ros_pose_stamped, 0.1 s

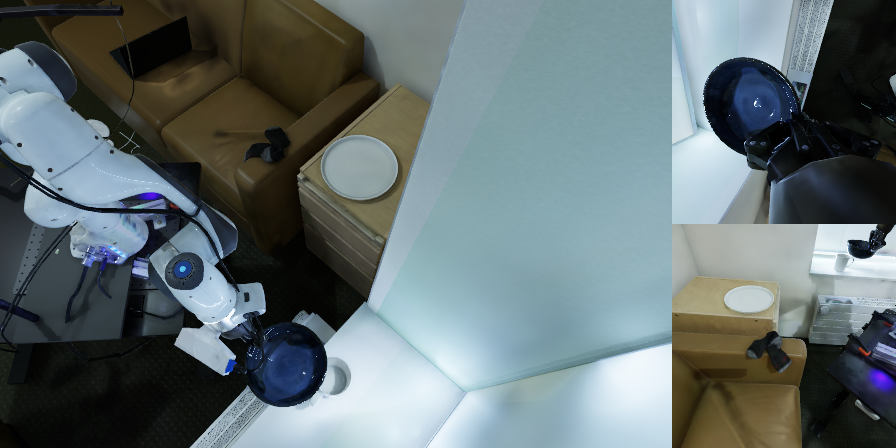R 425 -362 416, 20 -16 -97, -79 56 -25, 9. Camera 599 -587 1434, 2 46 -89, 100 -5 0
pose: {position: {x: 0.4247, y: -0.3623, z: 0.4161}, orientation: {x: -0.456, y: 0.881, z: -0.116, w: 0.054}}
gripper: {position: 0.0093}

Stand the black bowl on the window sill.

pose: {position: {x: 0.4226, y: -0.4047, z: 0.4260}, orientation: {x: -0.456, y: 0.880, z: -0.118, w: 0.055}}
gripper: {position: 0.0000}
